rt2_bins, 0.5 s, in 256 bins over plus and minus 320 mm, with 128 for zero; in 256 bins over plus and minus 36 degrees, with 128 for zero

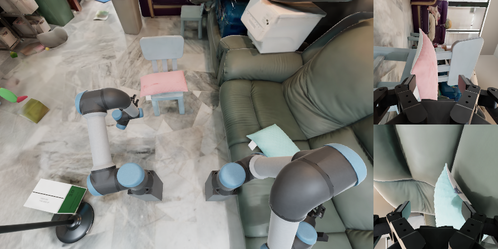R -109 -677 549, 73 -65 -21, -5 26 -96, 81. L 724 421 347, 95 -31 8, -7 3 100, 68. Camera -181 -29 1494, 49 1 -87, 1 -100 0

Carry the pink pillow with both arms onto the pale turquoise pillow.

0 128 128 128 128 128 128 11 128 128 128 128 128 128 50
